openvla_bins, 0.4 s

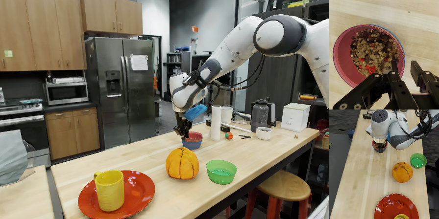R 109 147 1019, 16 91 39, -67 38 -63, 26. Camera 463, -2 -97 -24

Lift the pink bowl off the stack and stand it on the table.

128 128 128 128 128 128 70
